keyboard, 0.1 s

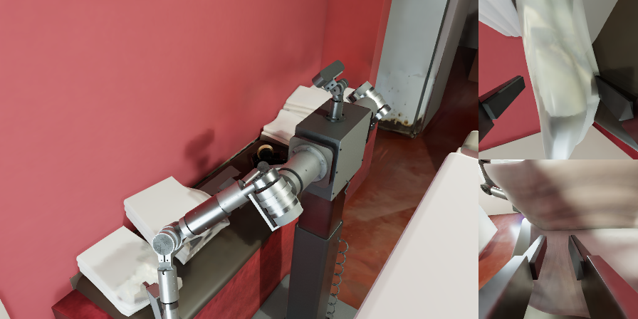R -103 1246 1430, -72 33 -61, -65 0 76, 25. L -350 1339 1046, -58 30 76, 18 95 -24, 79. Camera 1400, 0 56 83, 100 0 0

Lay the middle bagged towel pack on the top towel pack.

R> x1 L> d5 s5
